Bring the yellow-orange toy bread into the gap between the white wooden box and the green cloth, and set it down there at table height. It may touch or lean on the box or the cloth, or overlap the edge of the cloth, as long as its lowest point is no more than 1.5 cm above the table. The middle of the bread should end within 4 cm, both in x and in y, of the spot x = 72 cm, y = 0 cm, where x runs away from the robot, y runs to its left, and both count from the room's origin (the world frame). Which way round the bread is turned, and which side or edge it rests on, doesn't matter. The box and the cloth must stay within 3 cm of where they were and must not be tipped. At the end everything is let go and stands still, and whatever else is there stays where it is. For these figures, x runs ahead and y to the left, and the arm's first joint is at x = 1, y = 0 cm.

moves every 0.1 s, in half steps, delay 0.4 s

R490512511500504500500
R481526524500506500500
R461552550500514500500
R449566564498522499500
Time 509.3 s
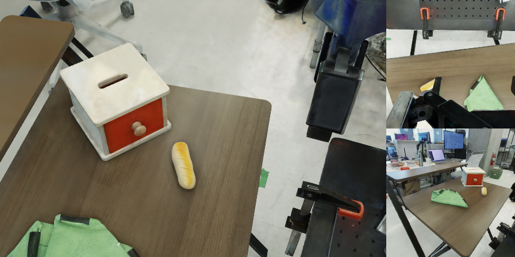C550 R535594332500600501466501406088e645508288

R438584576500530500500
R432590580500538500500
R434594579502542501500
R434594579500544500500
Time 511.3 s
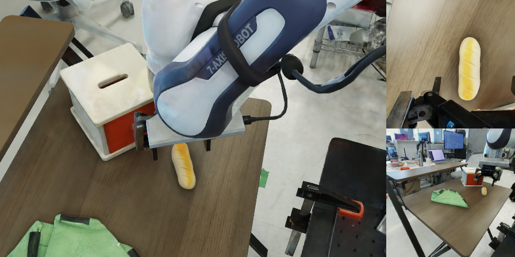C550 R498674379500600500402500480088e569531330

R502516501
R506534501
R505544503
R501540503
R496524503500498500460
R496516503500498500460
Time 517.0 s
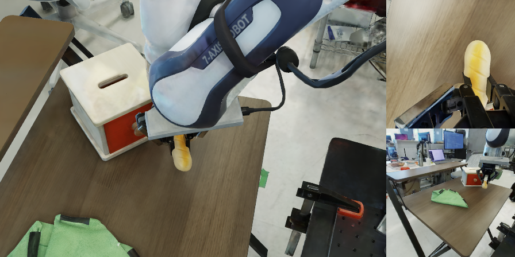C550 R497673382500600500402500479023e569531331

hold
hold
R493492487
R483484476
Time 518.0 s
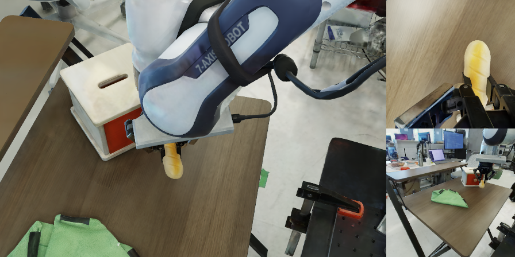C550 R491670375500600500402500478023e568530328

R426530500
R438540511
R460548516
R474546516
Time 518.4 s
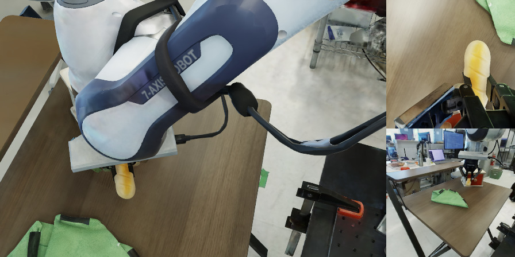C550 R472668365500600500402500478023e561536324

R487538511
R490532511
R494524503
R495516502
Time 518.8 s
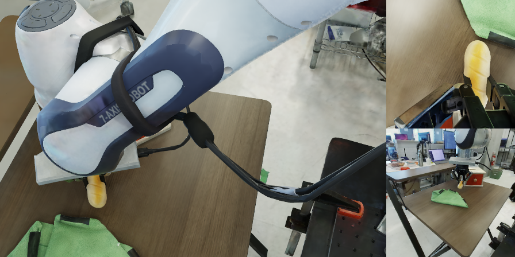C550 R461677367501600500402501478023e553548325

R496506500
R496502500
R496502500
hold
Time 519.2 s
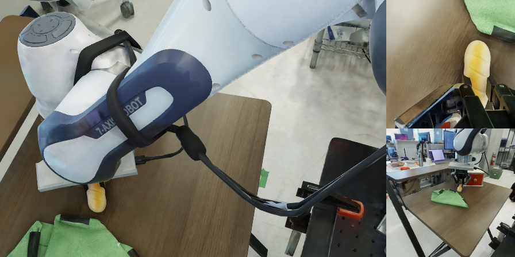C550 R460683368501600501402501479023e551553327

hold
hold
hold
hold
hold
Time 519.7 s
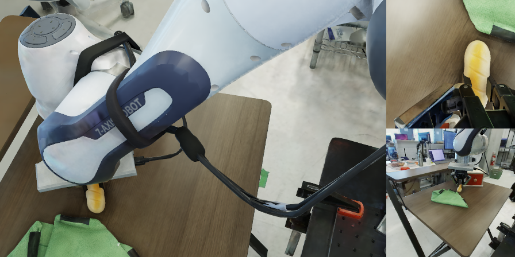C550 R460683368501600500402501479023e551554327

R500500500499500502540
R500498500499500502540
R502492501500500500540
R503484499500500500540
R503454499500500500540
R503430499500500500539
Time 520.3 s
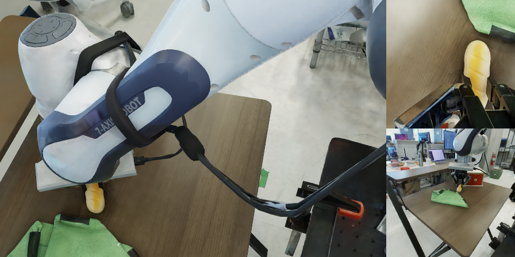C550 R459683368500600500402500479027e551554327

R510406494501500498530
R515402488501500498521
R522424484501500498513
R523444485
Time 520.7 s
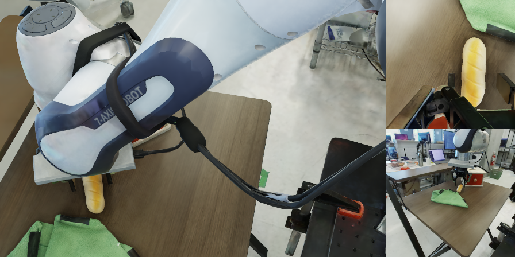C550 R459677369499600500402499479062e553550327

R514478494
R505494498
R502504501
hold
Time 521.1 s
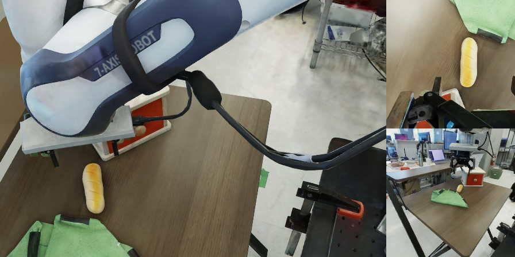C550 R461659366500600499402500478088e558539324

hold
hold
hold
hold
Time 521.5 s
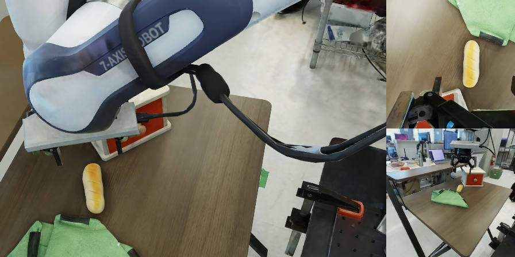C550 R463657365500600499402500478088e560536323

hold
hold
hold
hold
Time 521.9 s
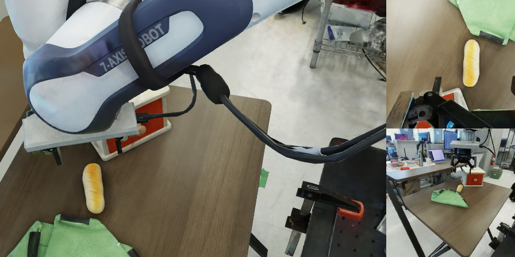C550 R463657365500600500402500479088e560536323

hold
hold
hold
hold
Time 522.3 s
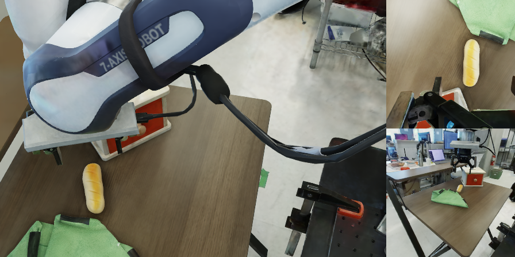C550 R463657365500600500402500479088e560536323

hold
hold
hold
hold
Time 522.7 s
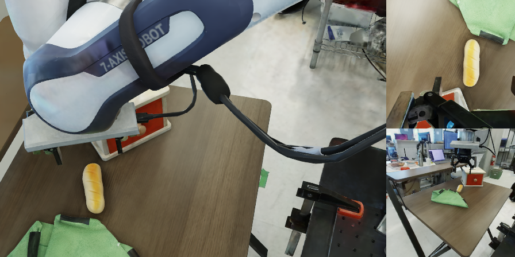C550 R463657365500600500402500479088e560536323

done
